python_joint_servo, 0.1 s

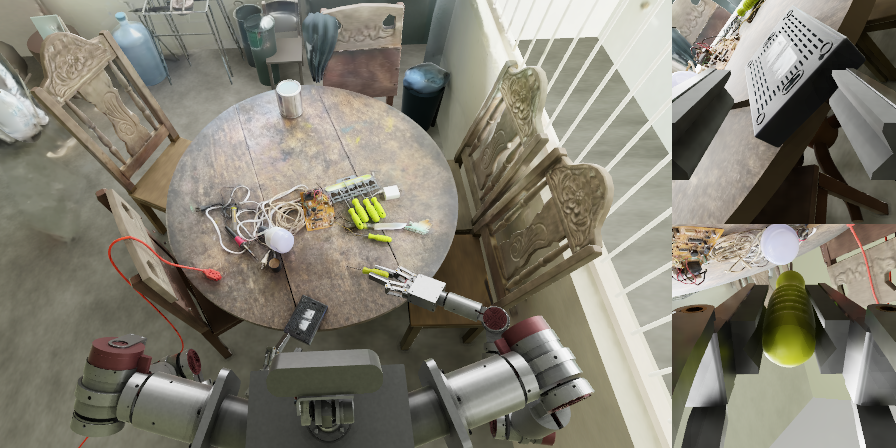R joints 84 -92 -64 -108 76 71 124, 358 -147 173, 52 82 -24, -78 57 26, 21. L joints 62 90 55 -97 45 123 -74, 193 118 45, 86 -44 -27, -48 -48 -74, 54. Camera -112 -18 1276, 51 -1 -86, -5 -100 -1
right.servo_j([1.464, -1.601, -1.118, -1.886, 1.320, 1.242, 2.169])
right.gripper.move(0.021)
left.servo_j([1.087, 1.566, 0.952, -1.685, 0.791, 2.151, -1.296])
left.gripper.move(0.054)

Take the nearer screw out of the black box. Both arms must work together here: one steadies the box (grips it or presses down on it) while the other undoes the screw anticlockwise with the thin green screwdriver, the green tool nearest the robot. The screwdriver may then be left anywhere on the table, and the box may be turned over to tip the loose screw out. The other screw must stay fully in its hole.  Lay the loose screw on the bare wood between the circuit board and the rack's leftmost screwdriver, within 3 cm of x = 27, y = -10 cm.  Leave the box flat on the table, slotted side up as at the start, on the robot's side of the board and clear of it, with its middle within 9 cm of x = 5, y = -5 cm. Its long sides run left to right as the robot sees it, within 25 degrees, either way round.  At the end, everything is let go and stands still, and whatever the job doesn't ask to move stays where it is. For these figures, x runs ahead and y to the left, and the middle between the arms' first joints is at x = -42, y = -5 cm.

right.gripper.move(0.000)
left.servo_j([1.125, 1.603, 1.047, -1.479, 0.738, 2.157, -1.184])
left.gripper.move(0.055)
